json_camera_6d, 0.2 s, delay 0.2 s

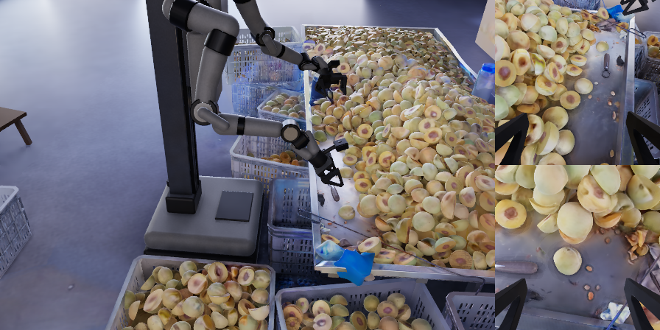R 309 41 1507, 69 59 42, 9 51 -86, 89. L 381 -311 1893, 20 82 -53, -98 12 -18, 89. Base. Camera 1461, 0 -83 -56
{"right": {"position": [0.309, 0.041, 1.507], "rotation": [0.719, -0.629, -0.296, 0.093, 0.509, -0.856], "gripper": 0.089}, "left": {"position": [0.381, -0.311, 1.893], "rotation": [0.083, -0.553, -0.829, -0.976, 0.124, -0.180], "gripper": 0.089}, "base": [0.000, 0.000, 0.000]}

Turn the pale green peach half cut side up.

{"right": {"position": [0.300, 0.055, 1.521], "rotation": [0.725, -0.624, -0.292, 0.114, 0.526, -0.843], "gripper": 0.089}, "left": {"position": [0.390, -0.308, 1.893], "rotation": [0.028, -0.632, -0.774, -0.982, 0.129, -0.141], "gripper": 0.090}, "base": [0.000, 0.000, 0.000]}
